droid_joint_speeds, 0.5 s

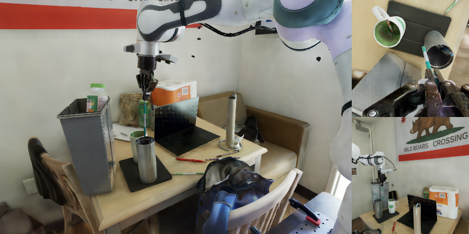R joints -17 32 44 -77 -19 107 -74, 688 200 373, 6 11 -99, -99 -13 -7, 6. Camera -58 507 586, 80 -48 -36, -52 -85 -3

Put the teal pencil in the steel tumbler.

[0.11, -0.13, 0.04, -0.12, -0.09, -0.09, 0.01, 1.00]
